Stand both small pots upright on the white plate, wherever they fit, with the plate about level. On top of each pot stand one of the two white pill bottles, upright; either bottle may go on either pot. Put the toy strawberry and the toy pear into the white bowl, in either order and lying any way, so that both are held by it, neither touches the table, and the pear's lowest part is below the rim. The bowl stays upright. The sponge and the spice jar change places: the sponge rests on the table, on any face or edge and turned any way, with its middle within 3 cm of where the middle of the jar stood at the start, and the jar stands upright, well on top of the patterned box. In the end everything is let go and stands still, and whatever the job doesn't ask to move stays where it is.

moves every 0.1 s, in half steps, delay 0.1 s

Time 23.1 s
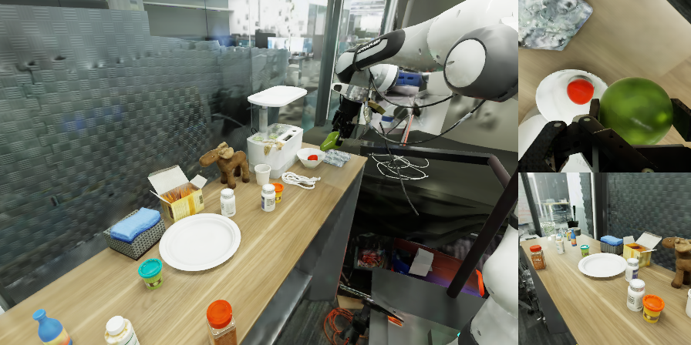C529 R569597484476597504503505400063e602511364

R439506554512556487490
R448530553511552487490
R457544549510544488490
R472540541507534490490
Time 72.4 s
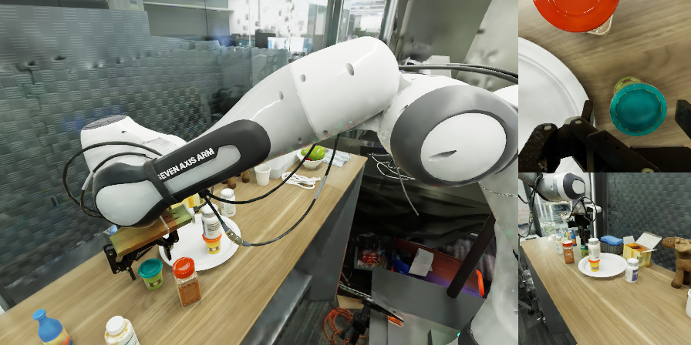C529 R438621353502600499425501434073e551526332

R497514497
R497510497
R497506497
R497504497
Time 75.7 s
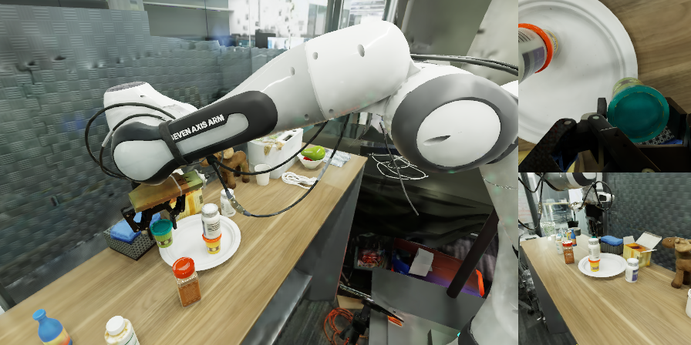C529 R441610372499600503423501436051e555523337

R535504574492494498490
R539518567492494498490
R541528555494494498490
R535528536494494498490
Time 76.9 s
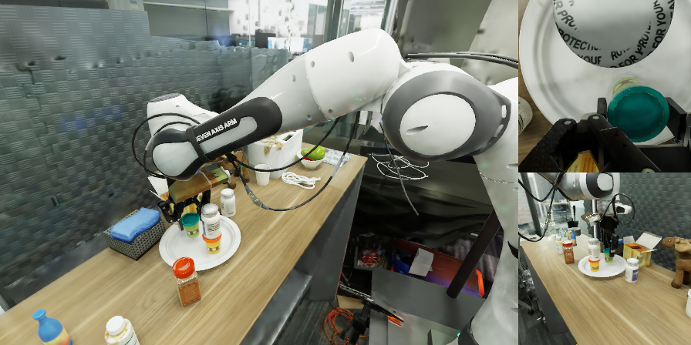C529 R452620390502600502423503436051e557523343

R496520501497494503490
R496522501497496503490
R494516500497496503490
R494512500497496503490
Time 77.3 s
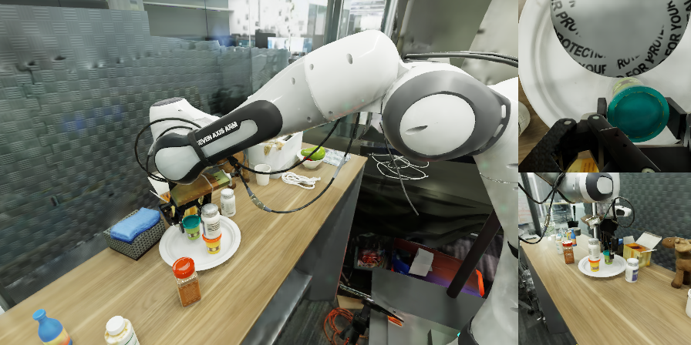C529 R452622390502600501424502435051e557523343

R491506501497496503490
R491504501497496503490
R491504501497496503490
R491504501495496503490
R493504502495496503490
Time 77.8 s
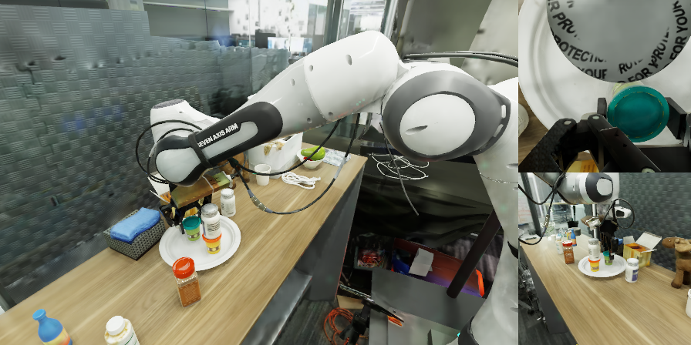C529 R452622390501600501424502435051e557523343

R493504502
R494504500
R492504498
R492502498
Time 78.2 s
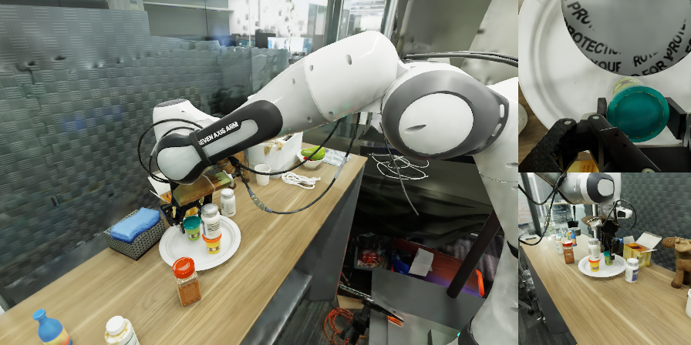C529 R452623390501600500425500434051e557523343

R494500500
R495500503
R497498503
hold
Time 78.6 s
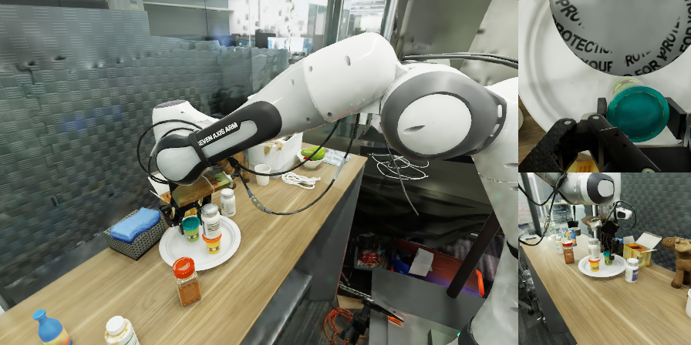C529 R451623390500600499425500434051e557524344

hold
hold
hold
hold
R503500499501500498516
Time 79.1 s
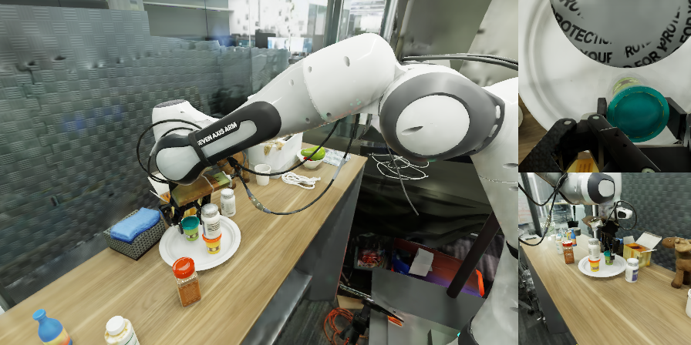C529 R451623390500600499425500434051e557524344

R503500499501500498516
R503498499501500498516
R503498499501500498511
R503476499
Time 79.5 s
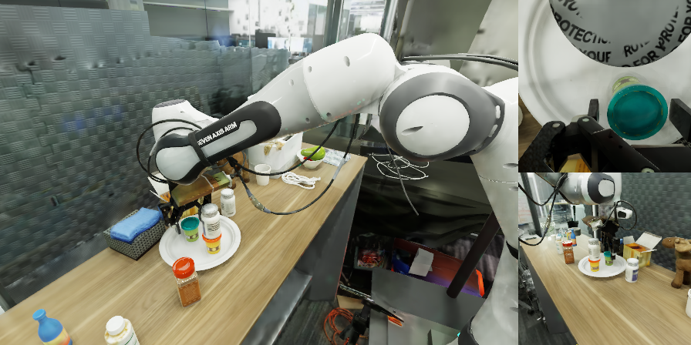C529 R451623390500600499425499434066e557524344

R504454499
R517430514501508498500
R533414529501516498500
R552424548501528498500
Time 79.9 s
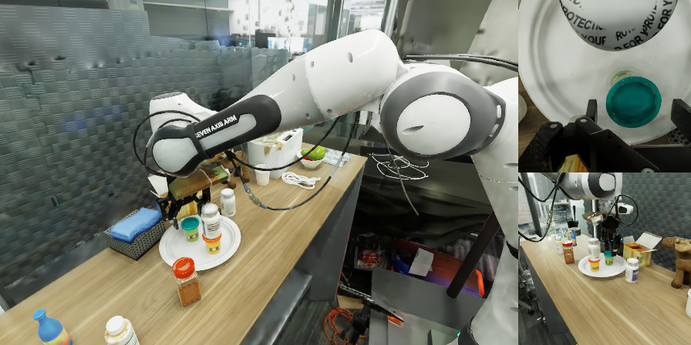C529 R450618391500600499424500435067e558523344

R565438561501536498500
R572458565500540500500
R575472566498544499500
R577484560499544497500
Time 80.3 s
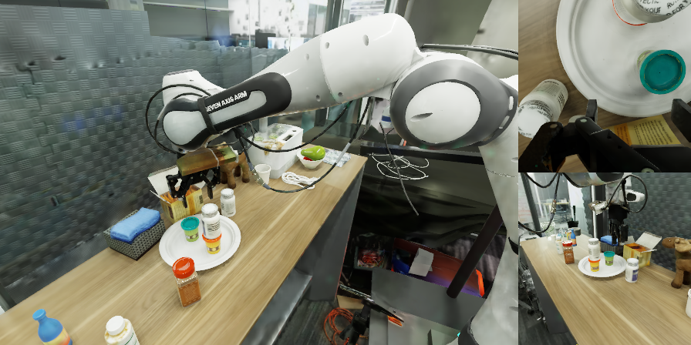C529 R457608401499600500416500446067e561520345

R575490553499542497500
R562494535499534497500
R555496526498528499500
R549496518500526500500
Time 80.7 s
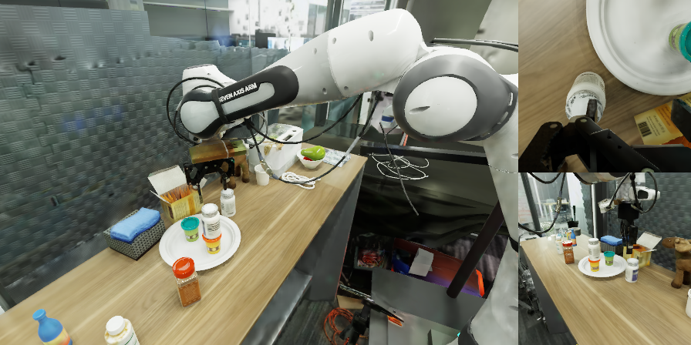C529 R465607411500600500408500462067e564519347

R545496516500524500500
R541496515500522500500
R535496509500518500500
R532496506500516500500
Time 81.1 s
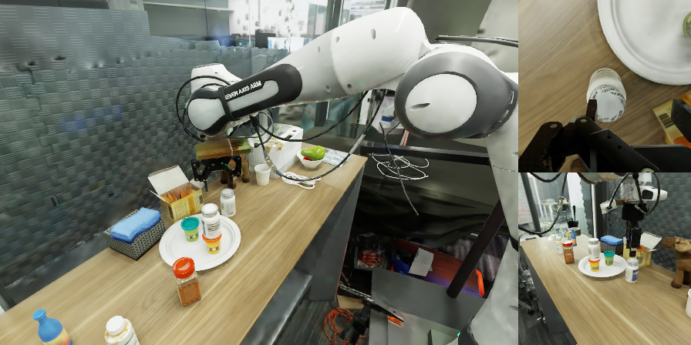C529 R469607415500600499404500470067e565518348

R530496505500514500500
R530496505500514500500
R530496505500514500500
R530496505500514500500
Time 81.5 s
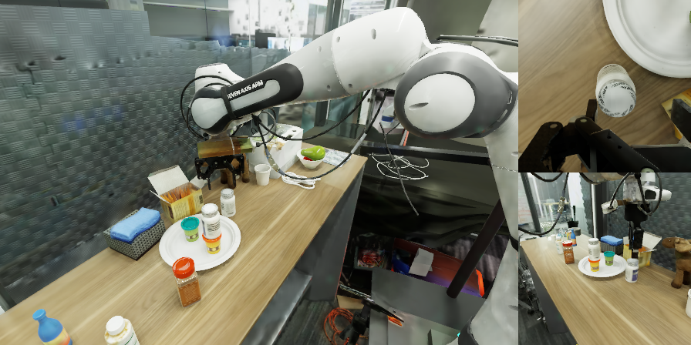C529 R471608418501600500403501475067e566518349

R527496500499512502500
R524496497499510502500
R521494494501508503500
R517494493502508501500
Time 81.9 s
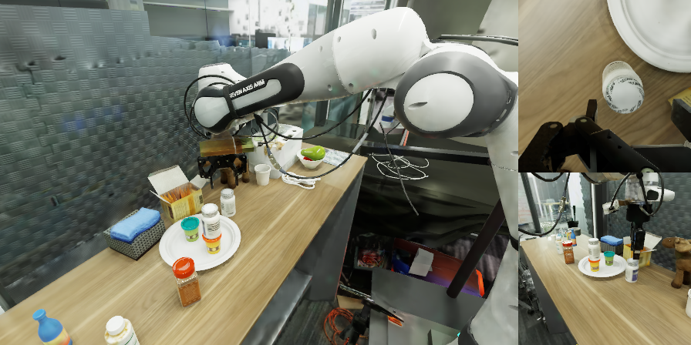C529 R472608419501600499403500477067e566518349

R515494492502506501500
R515496492502506501500
R515498492
R512500495
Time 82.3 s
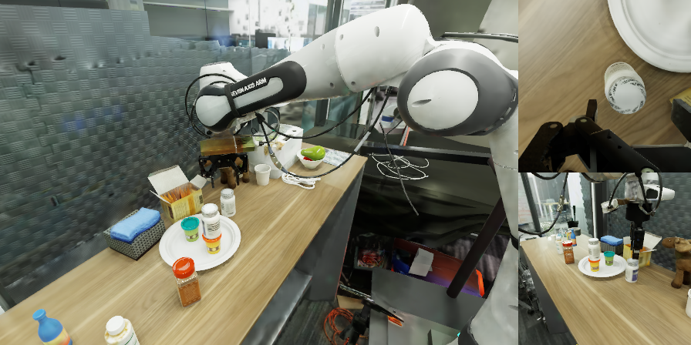C529 R473607419501600499402500479067e567517348

R508502496
R503504499
hold
R496502501
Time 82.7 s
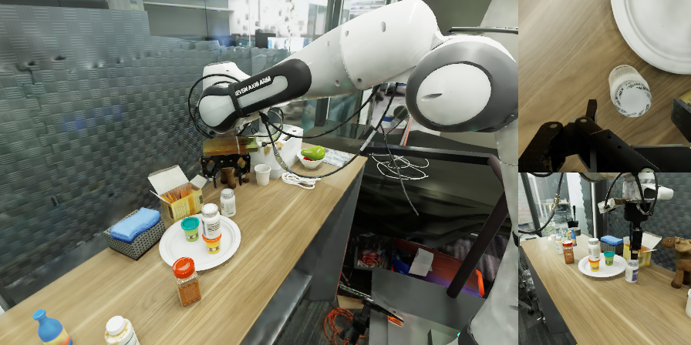C529 R475607418500600500402500480067e569516347

R497500503
R497500503
R496500505
R496500505
R497500503
R497500503
R497500503
R495514503
R494530505
R494530505
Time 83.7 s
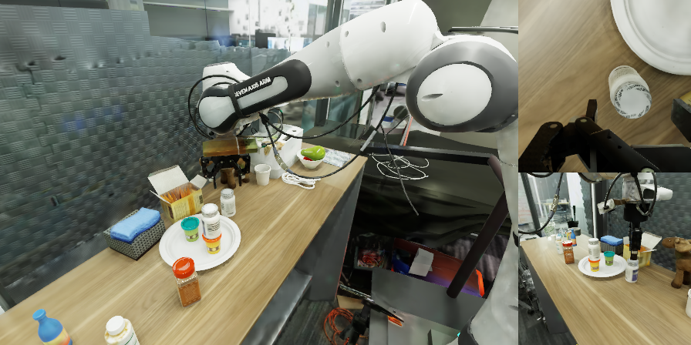C529 R475607418500600500402500480067e568516347

R497538503
R497538501
R500536500
R501532498
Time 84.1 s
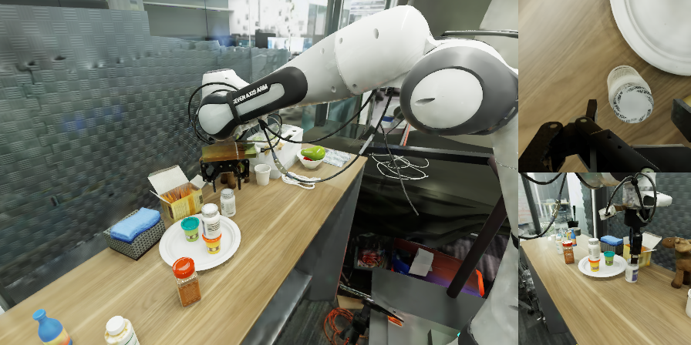C529 R474611418500600500402500480067e567517348

R501530498
R501528498
R501528498
R501526496
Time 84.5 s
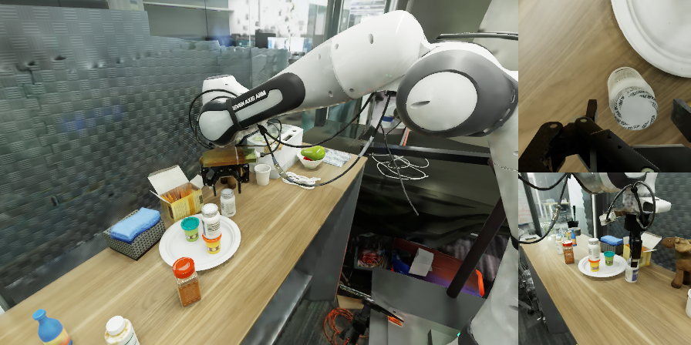C529 R474615419500600500402500480067e566518348

R501522496
R501516496
R501510496
R501508496
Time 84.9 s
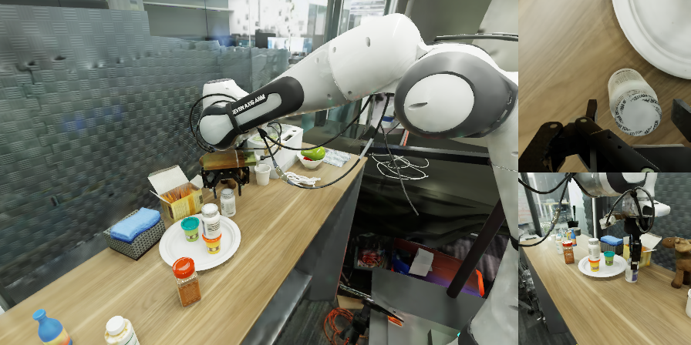C529 R474617419500600500402501480067e566518349

R501510496499500502460
R501510496499500502460
R501508496498500499460
R501502496498500499460
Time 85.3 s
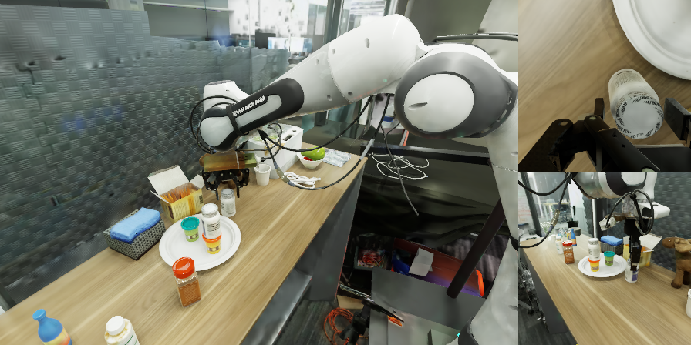C529 R474618419500600500402500480051e566518349

R499498497498500499460
R499500497498500499460
R499500497498500499460
R499480497498500499460
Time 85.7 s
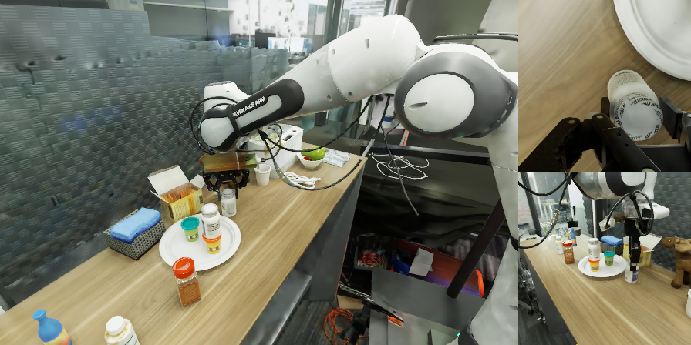C529 R474618418500600500402500480046e566518348

R499460497
R486426483498504499490
R479394468498508499490
R469372452498512499490
R466364443498514499490
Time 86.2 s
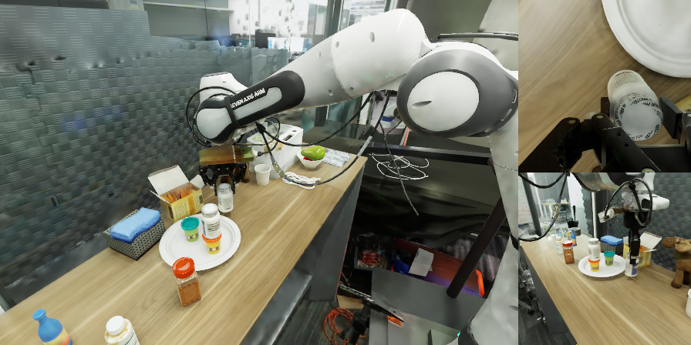C529 R471610417499600500402500482046e566517347

R463384440499516497490
R464406442499516497490
R459436443499518496490
R458458442499520496490
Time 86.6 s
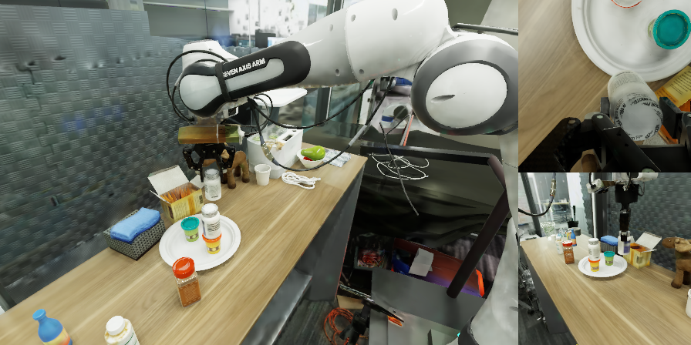C529 R464594407498600500401498489046e567515343

R454480441499520496490
R450496440499520496490
R450518446502520494490
R456528454502518494490
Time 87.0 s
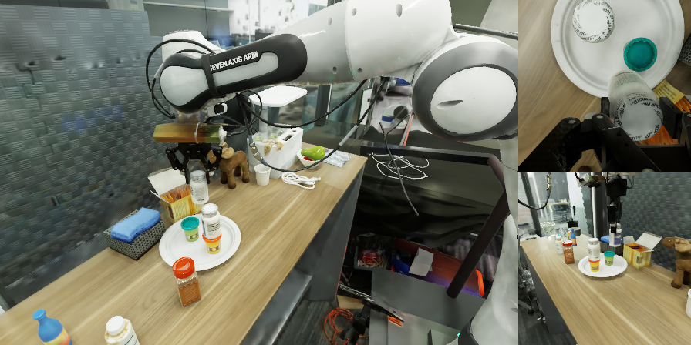C529 R457591397498600500400498498046e565516341

R465526470502514494490
R475528486501510496490
R482528498503508499490
R486526504503506499490
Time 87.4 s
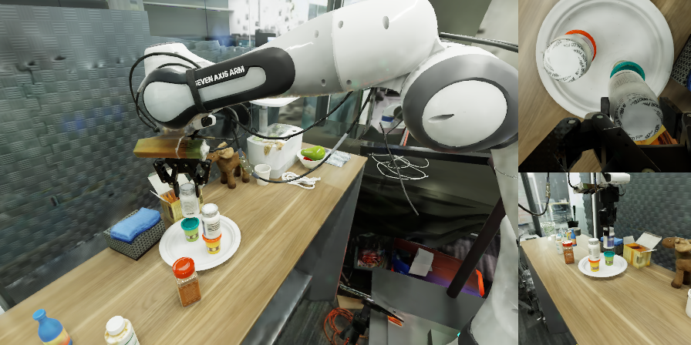C529 R453596390500600499400500504046e561518339

R486524504
R488516505
R490514505
R492512506
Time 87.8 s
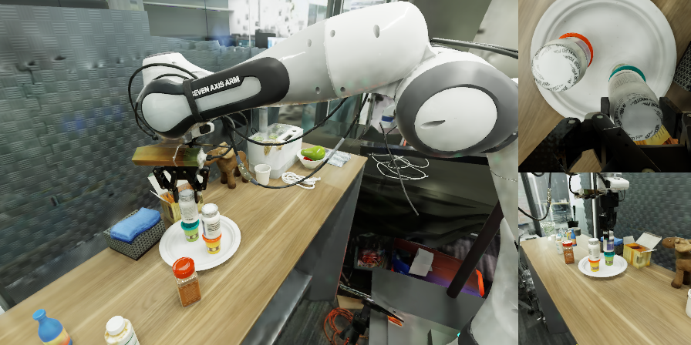C529 R452600389501600499400501505046e559520340

R494514506
R494516505
R496516505
R496512505
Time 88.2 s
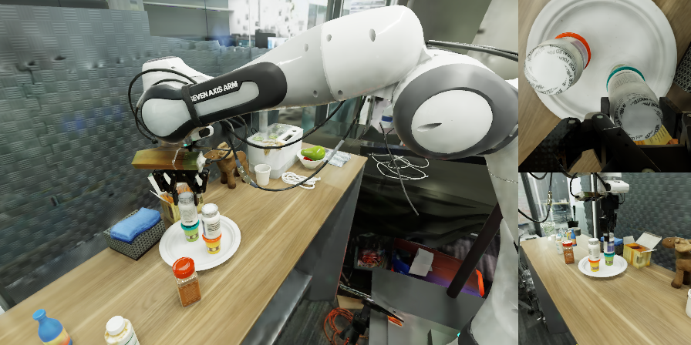C529 R451602389501600499400501505046e559520340

R498506506
R499502504
R499500504
R499500504
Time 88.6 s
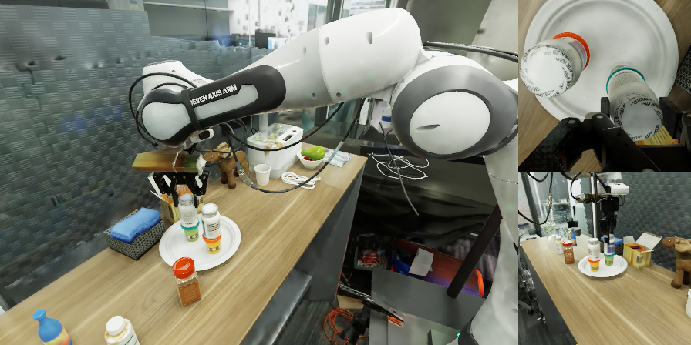C529 R451603389501600499400501505046e559521340

R499498504
hold
hold
hold
hold
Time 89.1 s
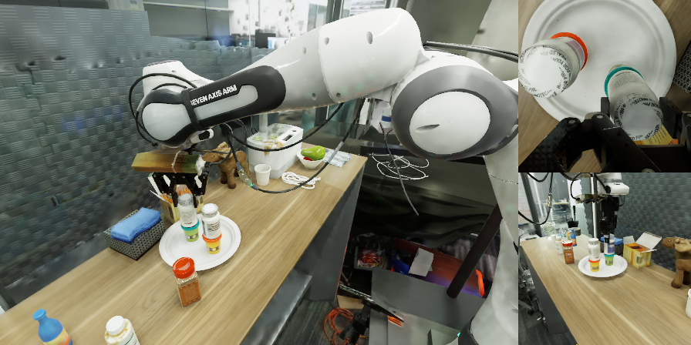C529 R451603390500600499400500506046e559521340

hold
hold
hold
hold
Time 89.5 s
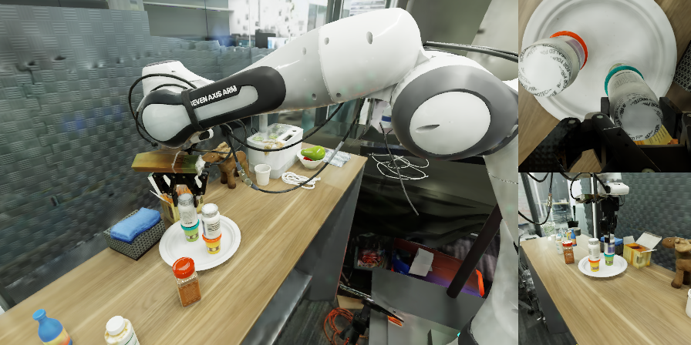C529 R451603390501600500400501506046e559521340

hold
R502498501500500500517
R502498501500500500517
R502498501500500500517
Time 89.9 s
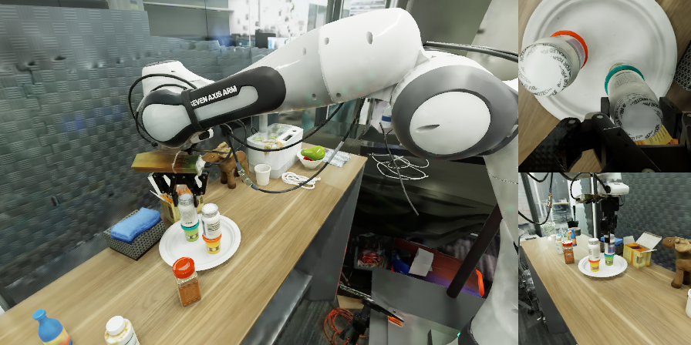C529 R451603390501600500400501506048e559521340

R502496501500500500512
R502474501
R502454501
R485428495499508504500
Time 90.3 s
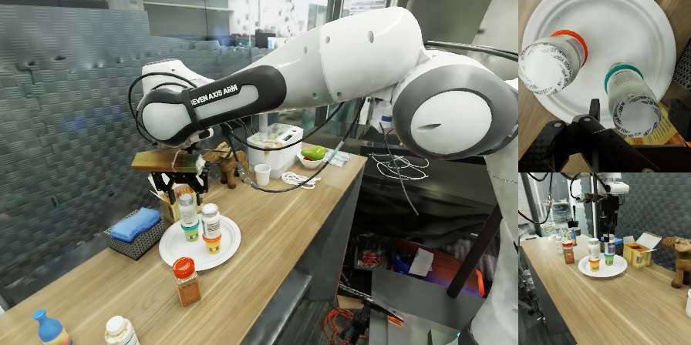C529 R451602390500600501400500506063e559520340

R470410490498516506500
R447420483498528508520
R428438477494534511520
R412470474494540513517
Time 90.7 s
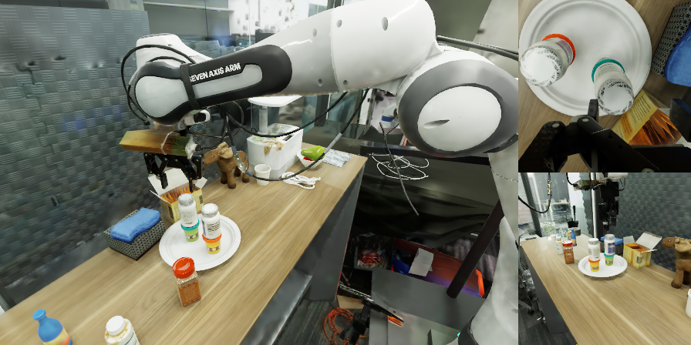C529 R446590390495600503401494515069e559520339

R398498476493542515509
R395528479495542515500
R392546482497540516500
R397562486499538516500
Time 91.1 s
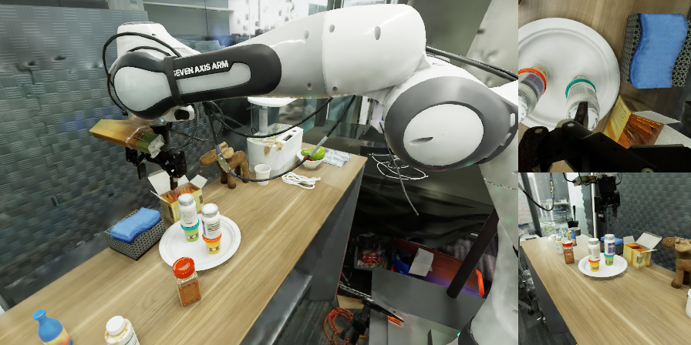C529 R435587386488599504407487535082e555524338

R409566490499532516500
R428556494498524512500
R446550498497518510500
R458542499498512508500
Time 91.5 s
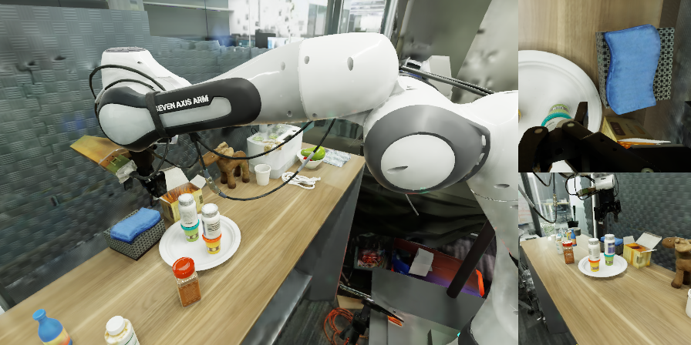C529 R425595383482598508415481549082e549530337

R465538499498510508500
R469536499496508505500
R474530496497506503500
R478528497497504503500
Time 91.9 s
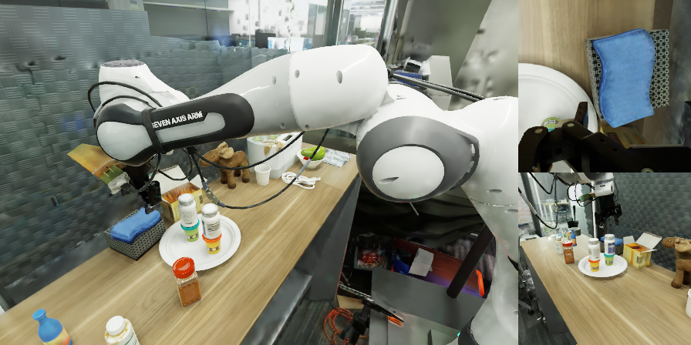C529 R422600384481598510418478553082e548532337

R482526498
R484528499
R486530498
R488534498
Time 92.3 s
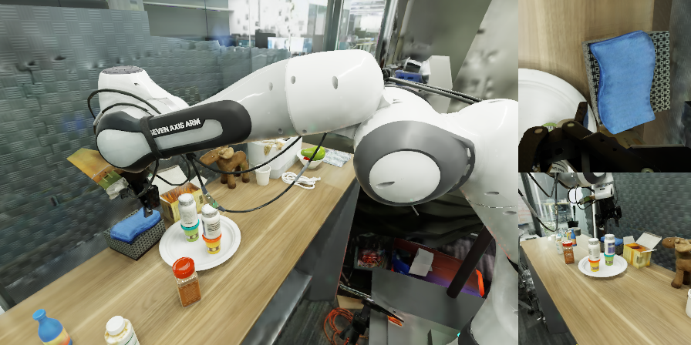C529 R420602384480597510419478554082e547533337

R490528497
R490522497
R491516495
R491514495
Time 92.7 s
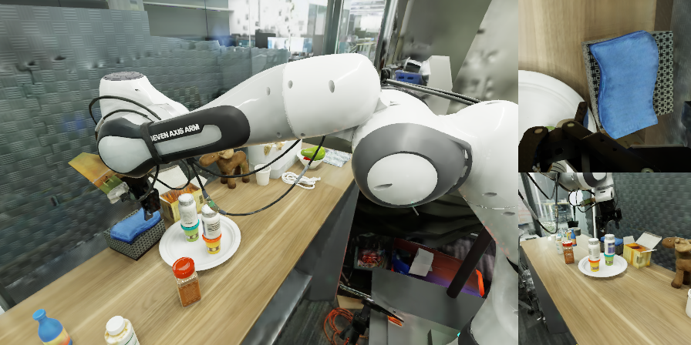C529 R420604384480597510419477554082e546534337

R491514495
R493514496
R492512498
R494508500
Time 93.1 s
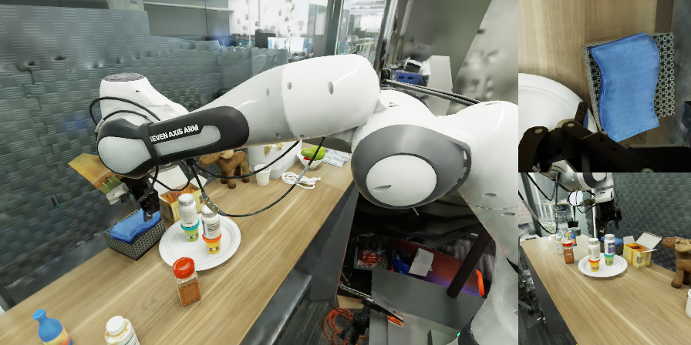C529 R420605383480597509419478555082e546534336

R494504500
R496500501
R496496501
R496496501
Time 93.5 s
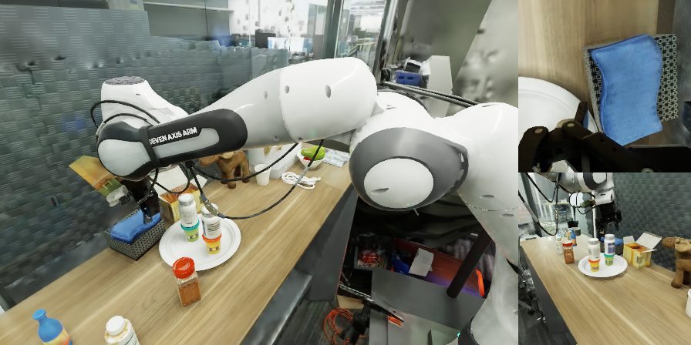C529 R420606383480597509419478555082e546535336

R497496501
hold
hold
hold
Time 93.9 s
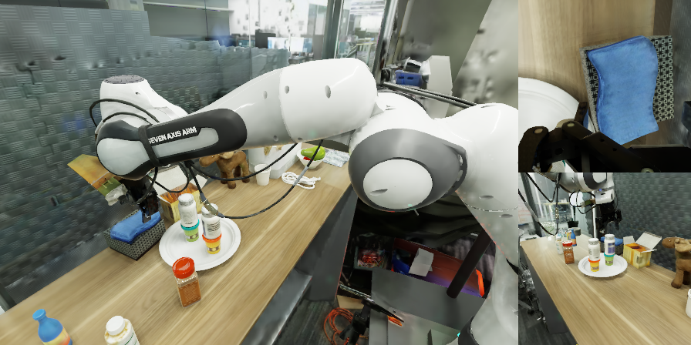C529 R419606383479597509419477555082e546535337

hold
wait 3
R498514499501494498500
R494528498501488498500
R494528498501490498500
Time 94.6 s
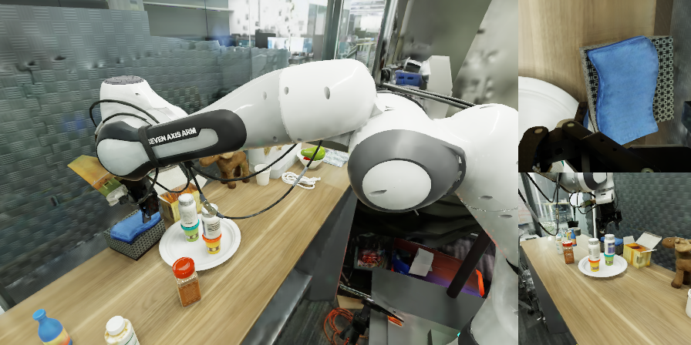C529 R419606383479597509418478553082e545536337

R492532499500494500500
R489528501
R487526502
R485522501
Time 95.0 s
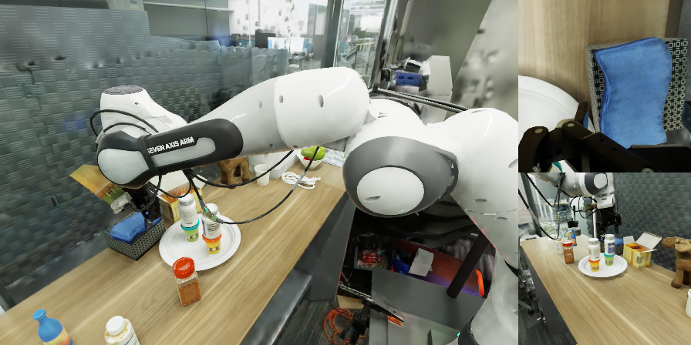C529 R419611383481598508416479550082e544538337

R484520503
R486518504
R486518504
R486516504
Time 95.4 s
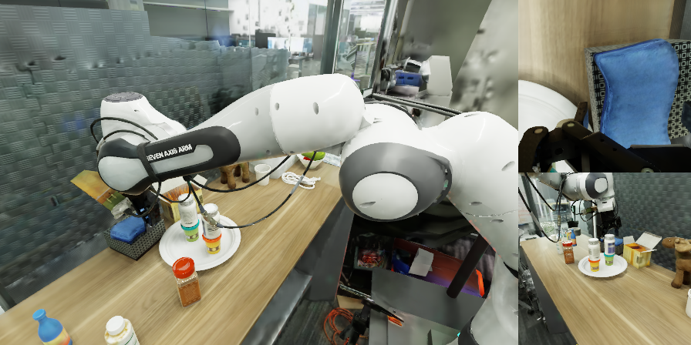C529 R418615383481598508416479550082e543540337

R488510505
R489506503
R491502503
R491500503
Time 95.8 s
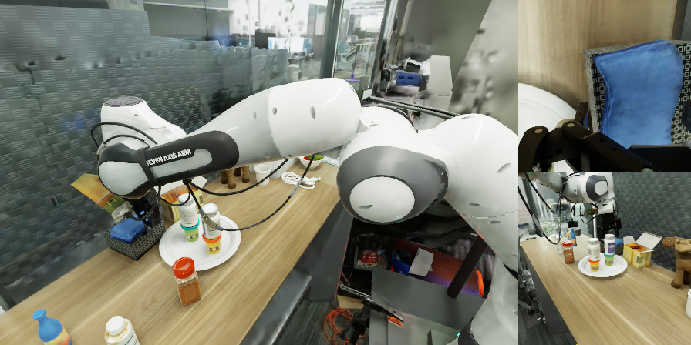C529 R418616383481598509416479550082e543541337

R491500503
R491500503
R493500502
R496500501
